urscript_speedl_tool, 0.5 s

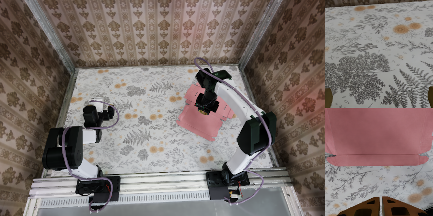R 213 768 444, 0 100 -1, 87 -1 -49, 0. L -320 849 523, -7 42 90, 100 5 5, 83. Camera 935, 1 86 52, 100 -1 0

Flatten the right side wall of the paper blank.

speedl(in_tool([0.000, 0.000, 0.000, 0.00, 0.00, 0.00]), a=5) # right
rq_move(255) # right
speedl(in_tool([0.000, -0.001, 0.003, -0.02, 0.02, 0.04]), a=5) # left
rq_move(0) # left
